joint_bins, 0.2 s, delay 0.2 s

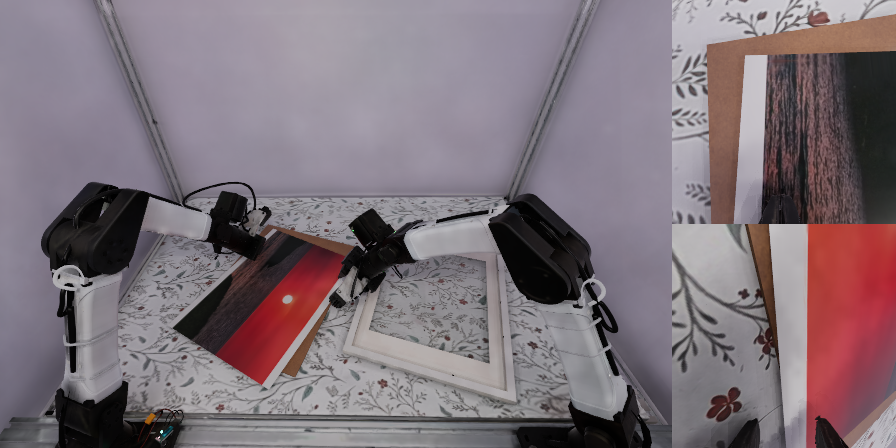R joints 45 127 87 -17 -8 -102, 363 -5 21, 30 48 -83, 42 71 56, 30. L joints -16 120 72 -5 4 11, 484 247 18, 56 -24 -79, -46 -88 -7, 0. Camera -179 3 650, 77 2 -63, 2 -100 -2

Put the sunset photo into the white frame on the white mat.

128 131 134 125 128 128 87 128 128 128 128 128 128 0
